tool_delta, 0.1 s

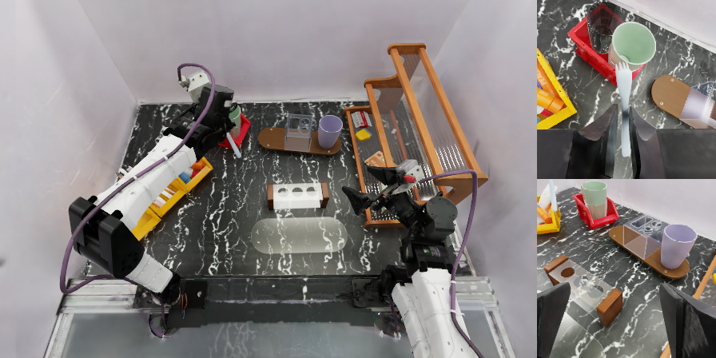R 222 622 368, -61 -5 79, 79 0 61, 90. L -152 590 546, -18 48 86, 91 -25 33, 7. Camera 849, -2 86 51, 100 2 0

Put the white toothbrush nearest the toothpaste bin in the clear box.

R500500500500500500501 L510539502493512505493
